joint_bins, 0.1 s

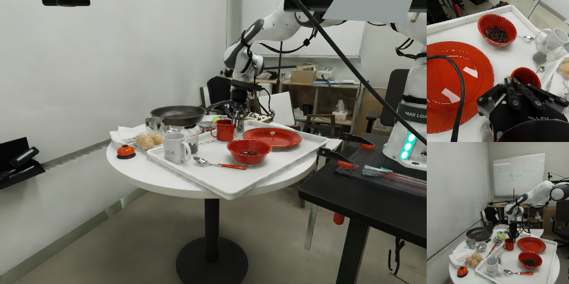R joints -11 65 -6 -65 34 99 13, 637 -41 78, -30 56 -77, 69 68 23, 9. Camera -42 846 408, 63 -69 -35, -74 -67 0

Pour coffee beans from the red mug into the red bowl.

128 122 128 125 128 126 129 0
